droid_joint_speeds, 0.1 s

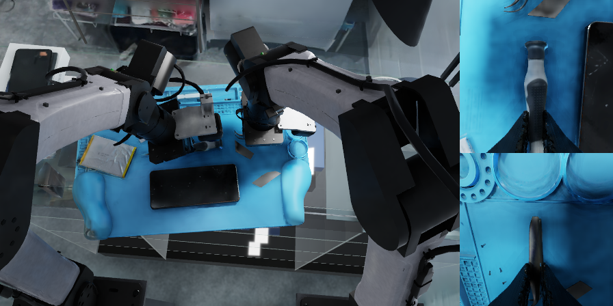R joints 31 114 75 -45 2 112, 327 -44 17, 10 0 -100, -98 -14 -10, 12. L joints -16 98 50 -30 20 58, 284 85 24, 9 -39 -91, -97 -23 1, 13. Camera 1 0 702, 38 1 -93, 8 -100 2

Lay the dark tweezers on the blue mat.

[0.01, -0.02, -0.03, 0.04, -0.01, 0.00, 0.96, 0.00, 0.00, 0.00, 0.00, 0.00, 0.00, 1.00]
